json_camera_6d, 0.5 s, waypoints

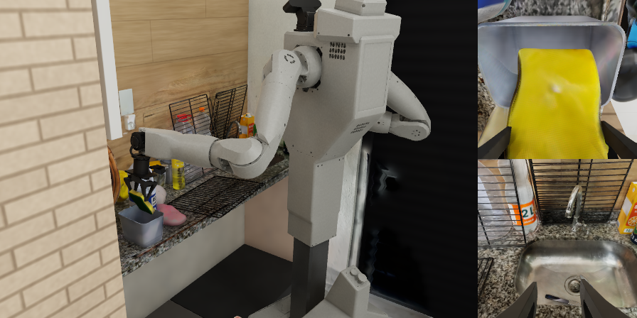R 235 -201 2152, -78 11 61, 57 -28 77, 34. L -366 136 1552, -10 97 24, 79 22 -57, 66. Base. Camera 850, 0 -94 -34
{"right": {"position": [0.235, -0.201, 2.152], "rotation": [-0.259, -0.954, -0.152, 0.569, -0.278, 0.774], "gripper": 0.034}, "left": {"position": [-0.366, 0.136, 1.552], "rotation": [0.602, -0.132, 0.788, 0.792, 0.225, -0.567], "gripper": 0.066}, "base": [0.000, 0.000, 0.000]}

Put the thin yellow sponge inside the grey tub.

{"right": {"position": [0.235, -0.201, 2.152], "rotation": [-0.257, -0.954, -0.153, 0.569, -0.278, 0.774], "gripper": 0.035}, "left": {"position": [-0.371, 0.207, 1.575], "rotation": [0.606, -0.097, 0.789, 0.789, 0.201, -0.581], "gripper": 0.026}, "base": [0.000, 0.000, -0.001]}
